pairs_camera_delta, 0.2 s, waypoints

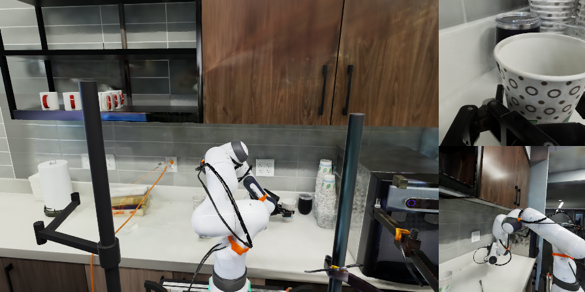R 416 378 1550, 88 11 46, 43 22 -87, 77. Camera 827, 0 -97 -26

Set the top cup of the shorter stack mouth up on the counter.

position x=+2 y=+13 z=+1 rotation rx=+1.1 ry=+0.1 rz=+1.7 grip=-1
